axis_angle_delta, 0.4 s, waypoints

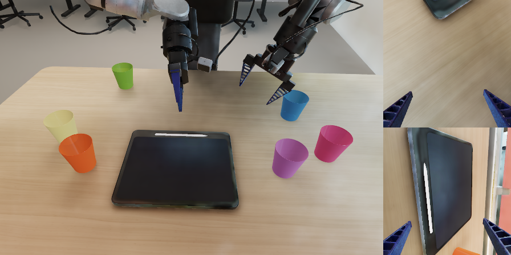R 434 -63 98, 78 17 -61, 62 1 79, 102. L 353 167 94, 14 -42 -90, -53 -80 29, 102. Camera 979 -6 497, -74 -3 -67, -5 100 1

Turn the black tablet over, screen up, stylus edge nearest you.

right position: -0.7 0.2 2.9; rotation: 0.88 -0.37 0.29 0.6; gripper: 10.3
left position: 0.0 0.0 0.0; rotation: 0.89 -0.07 -0.46 0.1; gripper: 10.3
